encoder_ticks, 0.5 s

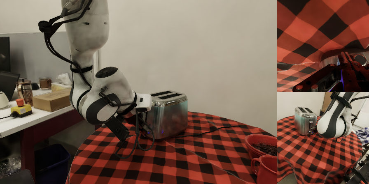R joints 12 37 6 -135 22 208 2, 592 125 49, 56 5 -83, 12 98 14, 0. Camera 131 -307 390, 68 70 -24, 72 -70 1
2188,2470,2112,510,2301,4417,2072,0

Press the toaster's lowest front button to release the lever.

2217,2212,2091,354,2346,4295,2048,63
